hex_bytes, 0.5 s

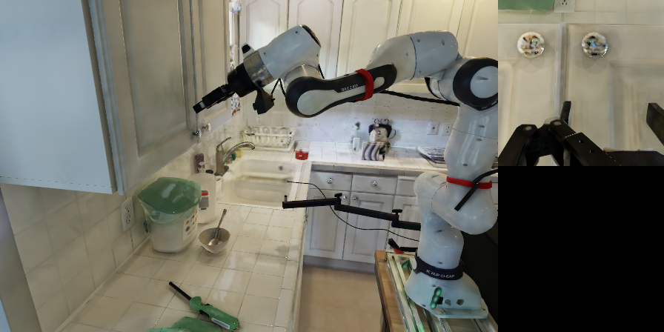R -132 132 874, -83 53 20, -24 0 -97, 73. Camera 730, 0 33 94, 100 0 0

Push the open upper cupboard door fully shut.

8767F972F7FE7F27F5014
